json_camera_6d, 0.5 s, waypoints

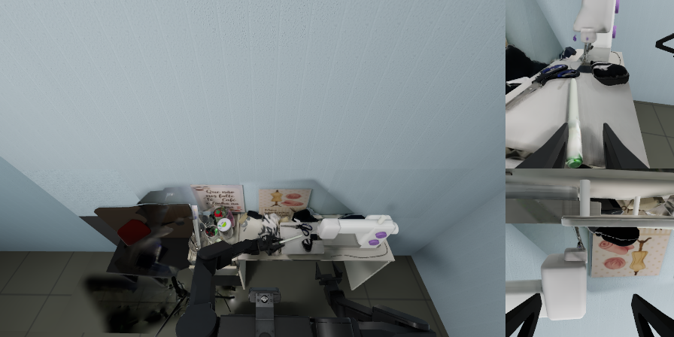R 378 500 1114, -6 -67 74, -100 7 -2, 82. L 170 431 1236, 99 -11 13, 17 72 -67, 31. Camera 1292, -3 -67 -74
{"right": {"position": [0.378, 0.500, 1.114], "rotation": [0.041, 0.739, 0.672, -0.997, 0.073, -0.020], "gripper": 0.082}, "left": {"position": [0.170, 0.431, 1.236], "rotation": [0.021, -0.686, -0.727, 0.171, 0.719, -0.673], "gripper": 0.031}}

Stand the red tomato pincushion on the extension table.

{"right": {"position": [0.378, 0.500, 1.114], "rotation": [0.041, 0.739, 0.672, -0.997, 0.074, -0.020], "gripper": 0.083}, "left": {"position": [0.091, 0.382, 1.212], "rotation": [0.142, -0.736, -0.662, 0.401, 0.654, -0.641], "gripper": 0.042}}
